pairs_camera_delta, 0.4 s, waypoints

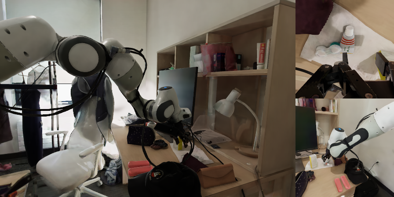R 188 253 824, 31 88 36, -66 -8 75, 51. Camera 432, 1 -99 -12

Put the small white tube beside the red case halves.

position x=+33 y=+20 z=+0 rotation rx=-0.6 ry=+2.0 rz=+2.4 grip=+1
